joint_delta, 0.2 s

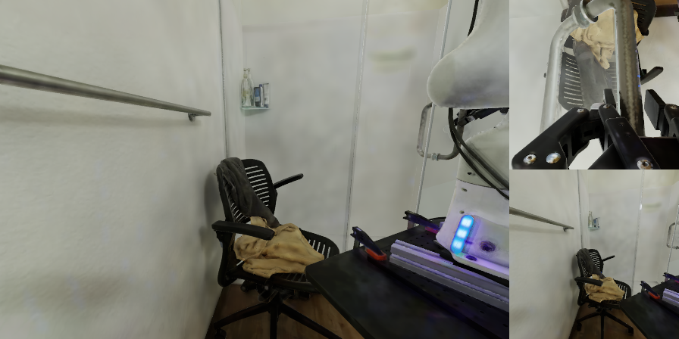R joints -47 11 -35 -115 39 84 -147, 396 226 396, -60 47 -65, -62 -78 1, 35. Camera -574 -150 406, 40 89 -21, 91 -41 -3

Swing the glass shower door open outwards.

R481518492551495461498535
